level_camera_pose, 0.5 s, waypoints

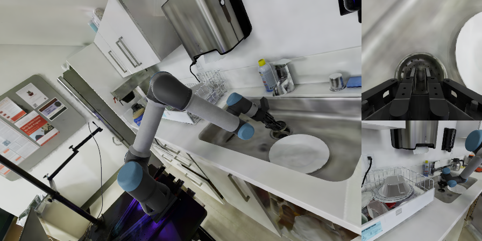R 169 699 797, 47 87 -14, -29 0 -96, 14. Camera 751, -27 43 86, 84 54 0
R542675449547587486471500404014

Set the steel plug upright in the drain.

R543683450548587486471501404000
